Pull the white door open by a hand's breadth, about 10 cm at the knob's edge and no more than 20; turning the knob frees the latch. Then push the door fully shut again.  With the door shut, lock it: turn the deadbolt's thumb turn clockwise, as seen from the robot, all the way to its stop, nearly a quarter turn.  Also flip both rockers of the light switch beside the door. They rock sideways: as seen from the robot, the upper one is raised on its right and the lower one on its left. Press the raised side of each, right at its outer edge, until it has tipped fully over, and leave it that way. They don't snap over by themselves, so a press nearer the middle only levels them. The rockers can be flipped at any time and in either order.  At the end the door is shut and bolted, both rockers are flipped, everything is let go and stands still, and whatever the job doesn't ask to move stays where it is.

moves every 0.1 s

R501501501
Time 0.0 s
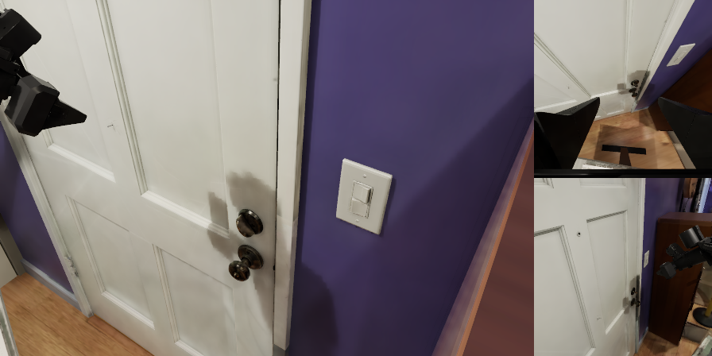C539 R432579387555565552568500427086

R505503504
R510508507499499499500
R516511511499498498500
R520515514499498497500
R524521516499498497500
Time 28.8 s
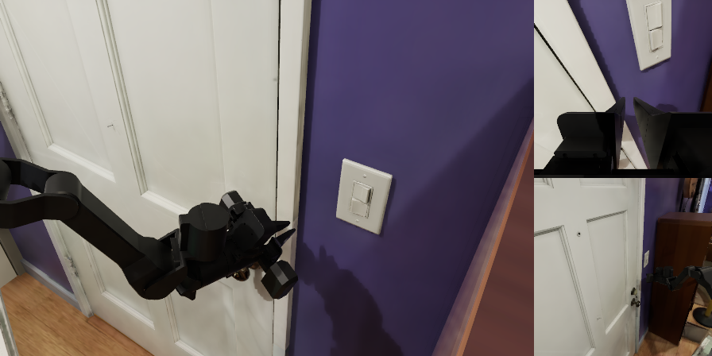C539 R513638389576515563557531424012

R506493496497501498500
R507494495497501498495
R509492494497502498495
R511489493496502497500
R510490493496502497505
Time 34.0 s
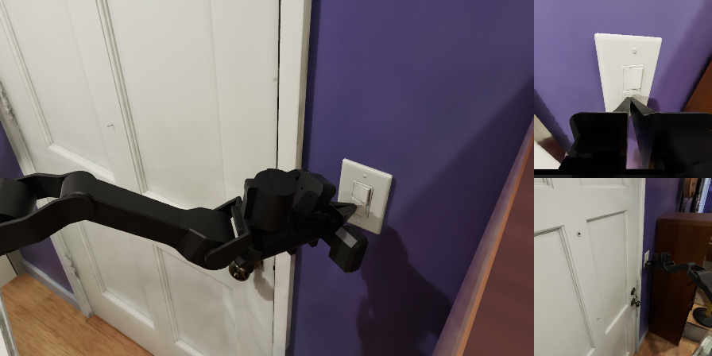C539 R538623385581517556557500418000

hold
hold
hold
R500498502
hold
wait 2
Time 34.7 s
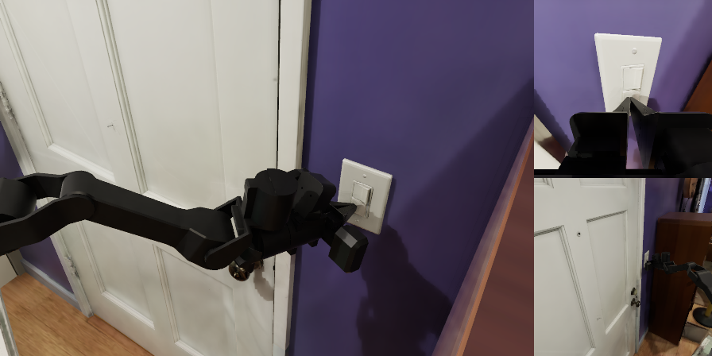C539 R538623385581517556557500418000

R499499502
hold
hold
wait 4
R500499501500499500500
R500500502
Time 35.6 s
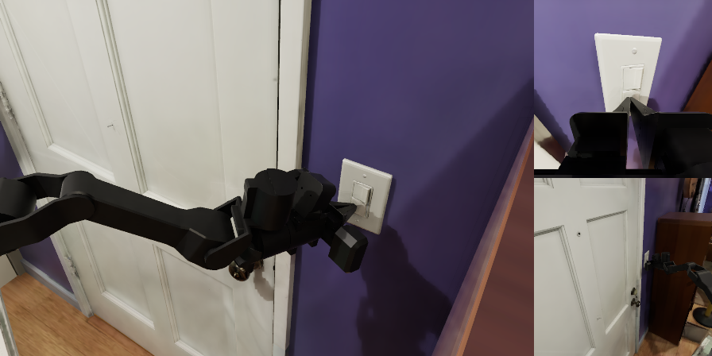C539 R538623385581517557557500418000

R500500502
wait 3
R500499503
hold
R500498502
hold
R500498503
R499500503
hold
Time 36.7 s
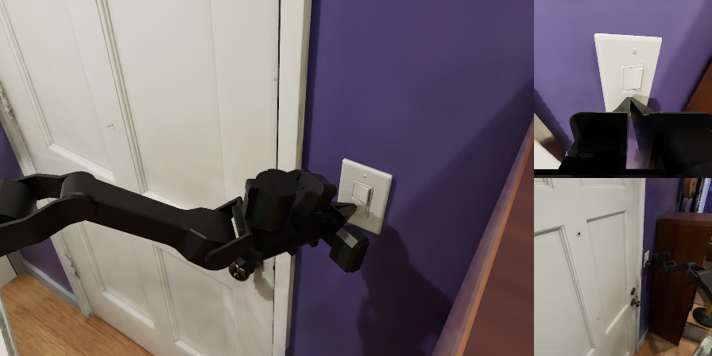C539 R538623385580517557558501418000

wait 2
R499501503
hold
R500500503
R500499502
R500498502
R500498502
R500499502
R499499501
R497500499500501499500
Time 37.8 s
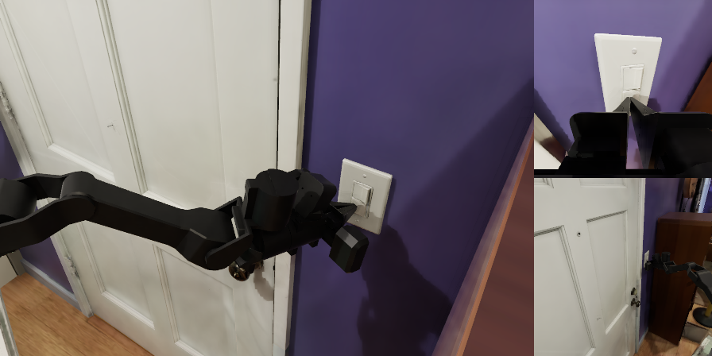C539 R538623386581517557558500418000

R496498496500503499500
R495494494500504500500
R499490492
R503487491
R505485492
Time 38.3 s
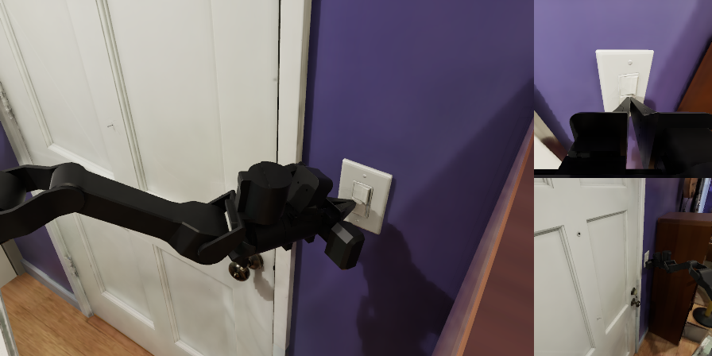C539 R537619383583517554555500416000

R504486494
R504488494
R504492498500499500500
R503494501
R502498500
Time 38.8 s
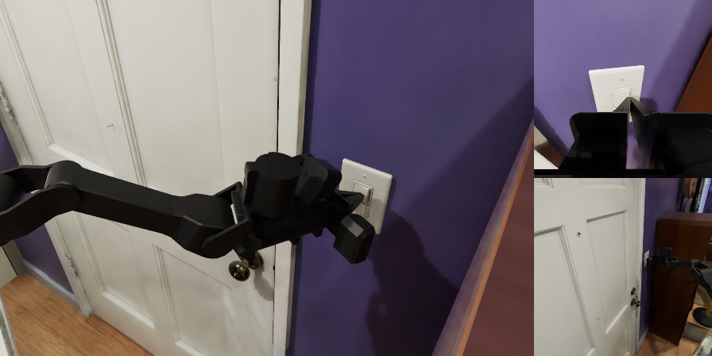C539 R539614382582516554555500417000

hold
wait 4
R501501500
R502503501
R503503501
R503502502
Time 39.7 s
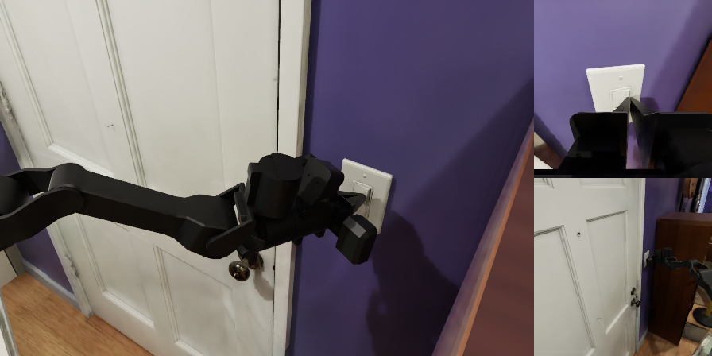C539 R540615382582516555555500417000

R504501502
R504501501
R503500501
R502499500500499500500
R502501501
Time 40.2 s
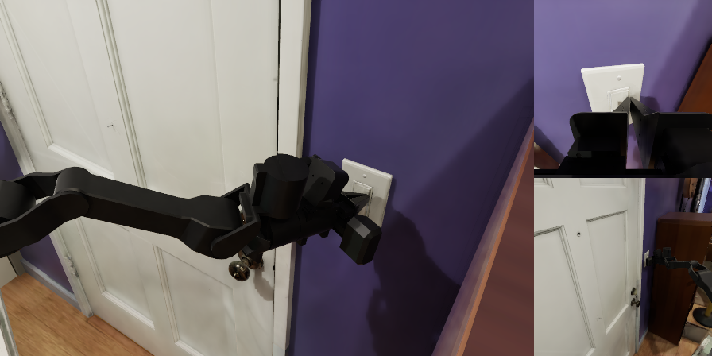C539 R541615383582517555556500417000

hold
R502499501
hold
hold
hold
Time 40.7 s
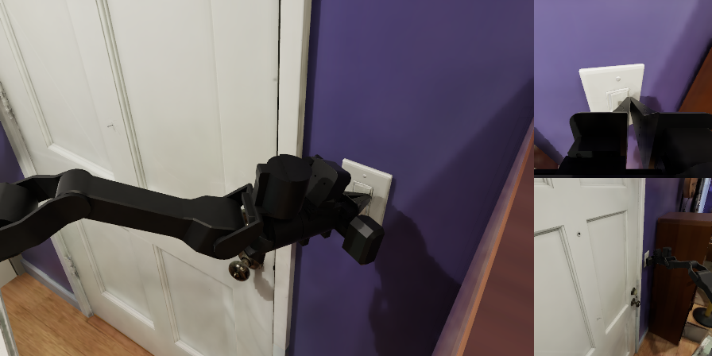C539 R542615383582517555556500417000

hold
R499501498500501500500
R497500497500502500500
R493500495500503500518
R489499493500503500518
R488500492500502500515
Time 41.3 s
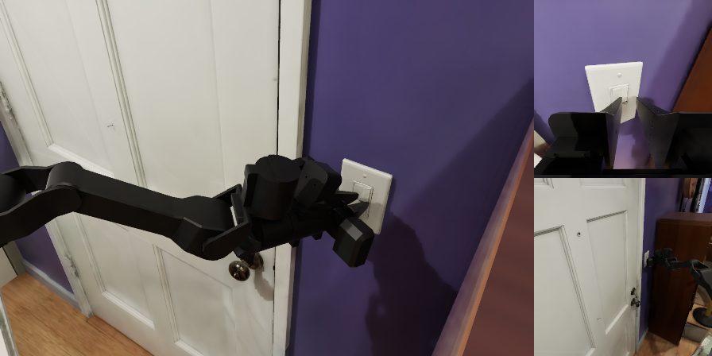C539 R539616381583517553553499415020

R489500493
R491500494500502500500
R492499494
R492499495500501500540
R492499496500501500540
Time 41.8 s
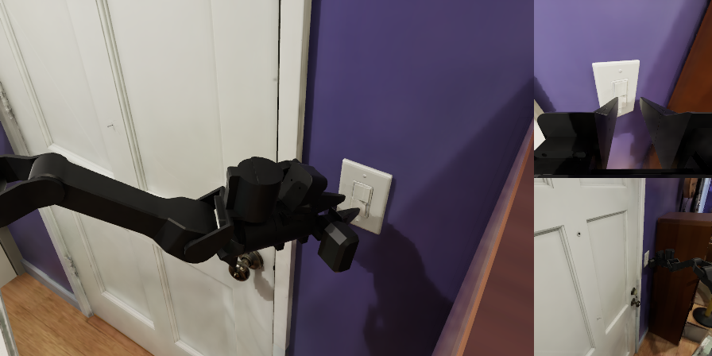C539 R534615378584517551552499414042

R493499497500500500540
R494499498500500499533
R494500499500500499519
R494500497
R495499497
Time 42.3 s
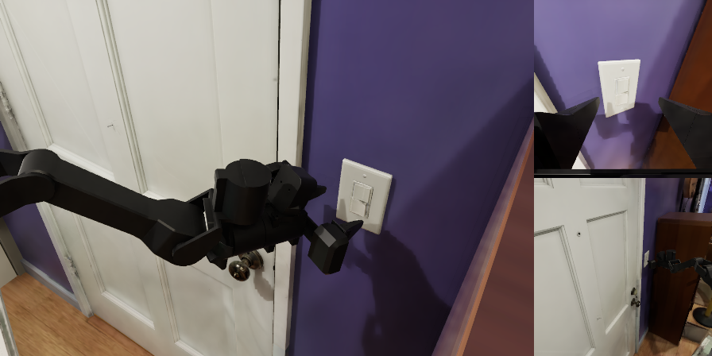C539 R531615378585516551552499414086

R496499497
R496499498
R496499498
R496500498
R496500498
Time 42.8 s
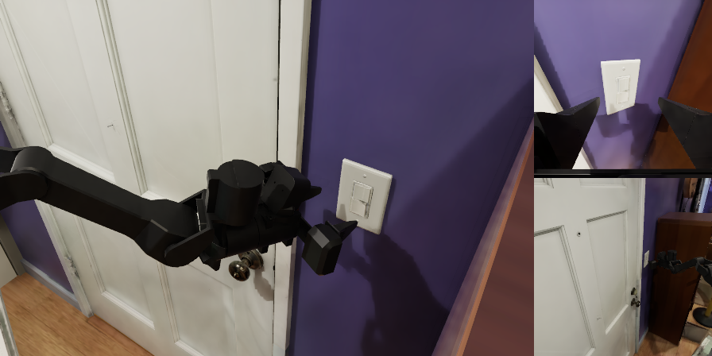C539 R529615377585516551551499414086

R496500499
R496500497
R495499497
R496499498
R498499499
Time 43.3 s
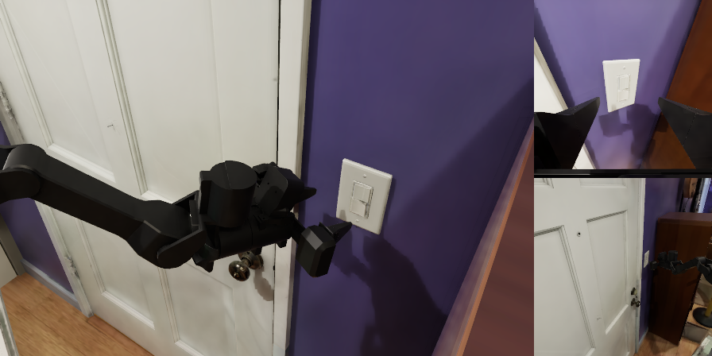C539 R527615376585516550551499414086

hold
hold
hold
hold
hold
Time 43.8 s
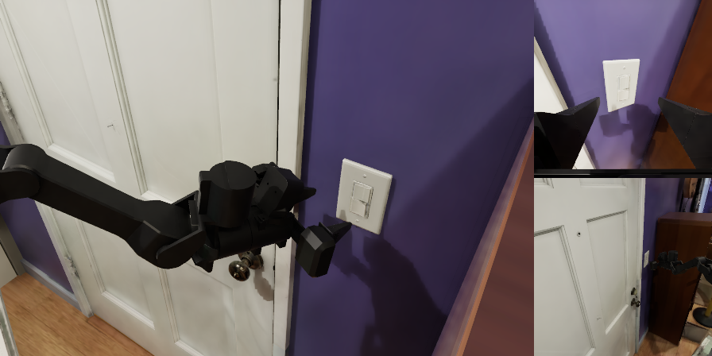C539 R527615376585516550551499414086

hold
hold
hold
hold
hold
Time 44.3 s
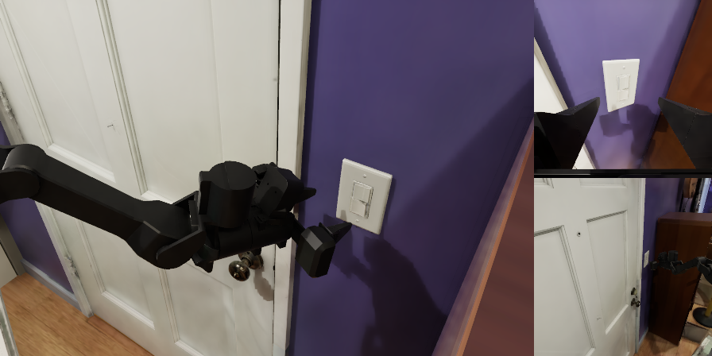C539 R527615376585516550551499414086

hold
hold
hold
hold
hold
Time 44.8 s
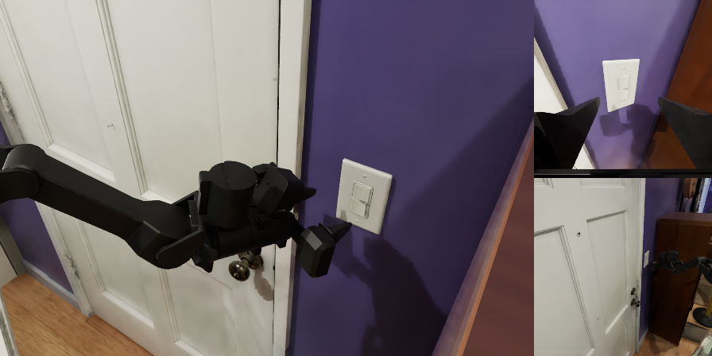C539 R527615376585516550551499414086

done
